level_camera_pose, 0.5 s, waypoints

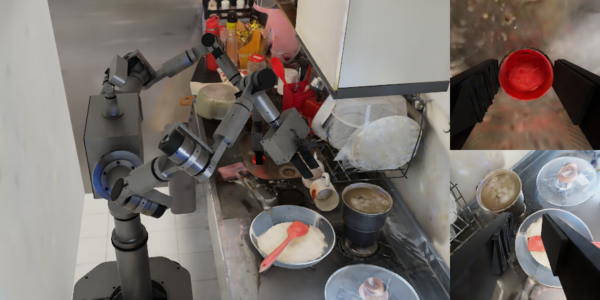R 236 862 1166, 58 79 -19, -51 17 -85, 30. L 145 1241 1761, 9 100 -1, -12 0 -99, 54. Camera 1196, 0 56 83, 100 0 0
R559716542558579481449517415030 L536810690509600499488500401054

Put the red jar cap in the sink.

R559716541557580482449517415030 L536816689509600499487500401043
